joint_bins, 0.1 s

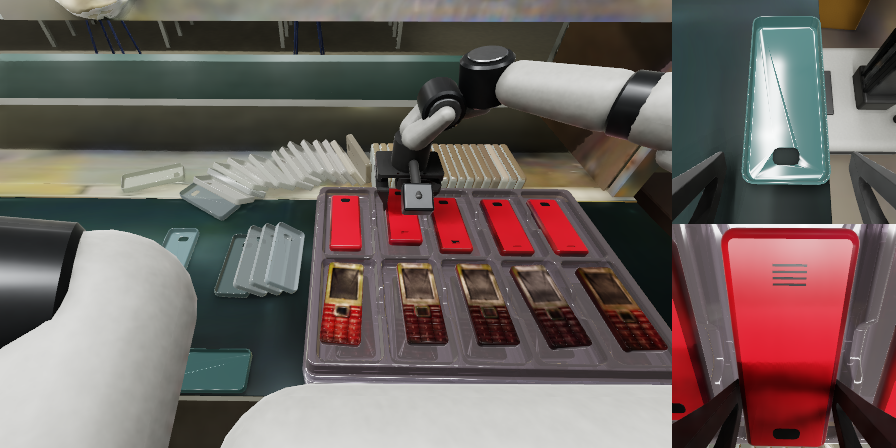R joints -66 31 -62 -83 -26 -47 -78, 501 -54 99, 0 0 -100, 2 100 0, 55. L joints -8 117 -51 -114 24 -47 -41, 244 318 30, 1 -71 -71, -100 0 0, 77. Torso joints 529. Base. Camera 63 61 500, 70 0 -72, 0 -100 0

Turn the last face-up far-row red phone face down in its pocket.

130 127 128 129 125 128 130 126 130 125 129 130 126 129 129 223 128 128 128 128
